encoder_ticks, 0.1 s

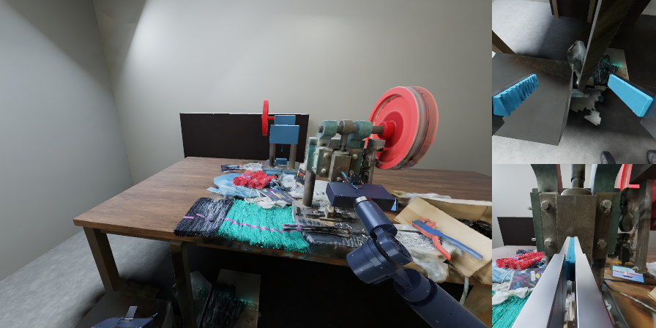R joints 144 -80 45 93 -35 -64 -122, 718 -361 231, 98 -14 17, -14 -99 1, 0. L joints -78 -91 108 -105 19 50 -21, 568 398 -310, 72 -2 -69, -1 -100 3, 92. Torso joints 439. Base. Camera 133 -1 463, 95 0 -31, 1 -100 1
3689,1136,2557,3109,1652,1324,665,0,1165,1008,3273,850,2264,2613,1803,92,439,0,0,2048

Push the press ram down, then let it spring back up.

3694,1136,2558,3090,1652,1337,673,0,1165,1008,3273,850,2264,2613,1803,92,439,0,0,2048
